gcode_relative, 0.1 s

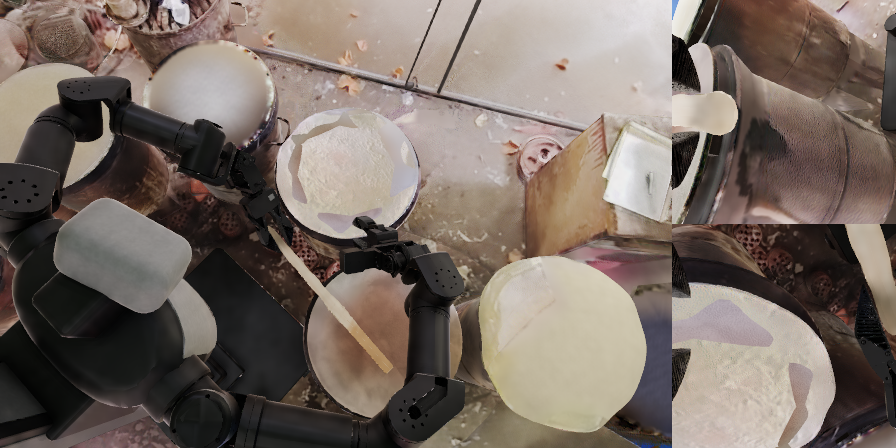R 450 -149 129, 5 59 -81, 62 62 49, 37. L 300 -32 94, -24 -73 -63, 96 -11 -25, 27. Camera 218 -292 1262, 18 17 -97, 68 -73 0

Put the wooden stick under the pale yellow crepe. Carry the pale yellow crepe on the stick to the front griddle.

T1 G91 G1 X-1.2 Y-2.5 Z4.6 A-0.7 B0.5 C0.0 S36.5
T2 G91 G1 X1.6 Y-5.1 Z-0.9 A0.0 B-1.0 C0.2 S0.0
